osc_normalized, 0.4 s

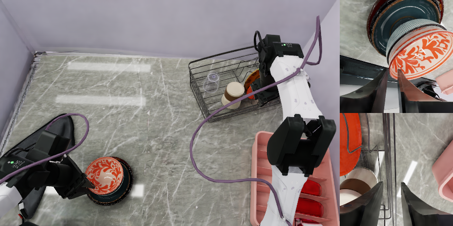R 466 -352 127, 10 -39 -91, -94 -33 4, 30. L 158 192 109, 19 -23 -95, 68 -67 30, 18. Camera 4 -38 827, 49 0 -87, 3 -100 2

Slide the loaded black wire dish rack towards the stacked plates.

[-0.056, -0.037, -0.169, 0.001, 0.059, 0.003, 0.31, -0.161, 0.156, 0.198, 0.009, 0.083, -0.121, 0.58]
